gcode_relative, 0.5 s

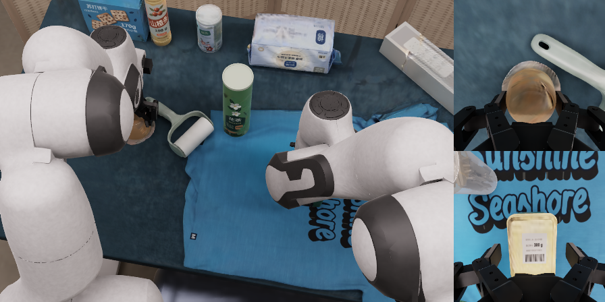R 398 -92 78, -2 -2 -100, -100 -1 2, 85. L 509 340 38, 1 0 -100, -1 -100 0, 61. Camera -115 0 1237, 43 8 -90, 17 -98 0

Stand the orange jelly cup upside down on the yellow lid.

T1 G91 G1 X-0.1 Y0.2 Z0.4 A0.0 B0.0 C0.0 S85.0
T2 G91 G1 X1.1 Y0.0 Z-0.8 A0.0 B0.5 C0.0 S21.0
